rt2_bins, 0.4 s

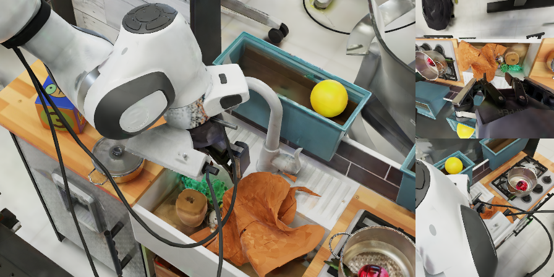R 624 -95 108, 13 -26 -96, -5 96 -26, 58. Camera 179 -400 941, 47 35 -81, 60 -80 0

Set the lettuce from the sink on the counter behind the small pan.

0 129 154 112 125 128 128 91
